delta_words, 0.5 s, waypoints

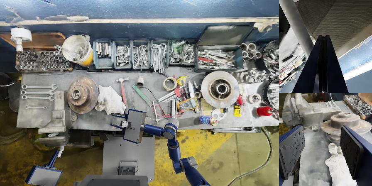R -140 795 -62, -89 42 17, 19 0 98, 42. L -506 915 -265, 26 36 90, -60 -67 44, 0. Camera 1057, 0 99 11, 100 0 0

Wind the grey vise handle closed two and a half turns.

R right 0 tipaway 0 close 1 L right 73 down 87 away 4 cw 1 tipright 1
